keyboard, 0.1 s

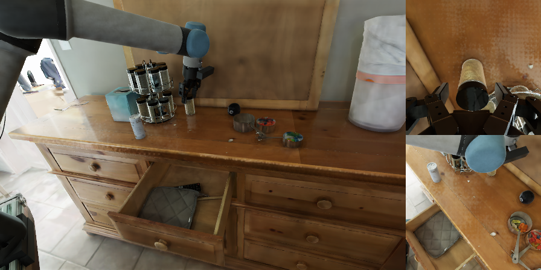R -92 327 848, -22 97 14, -53 0 -85, 68. Camera 405, -5 53 85, 100 9 0

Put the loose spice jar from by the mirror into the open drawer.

-
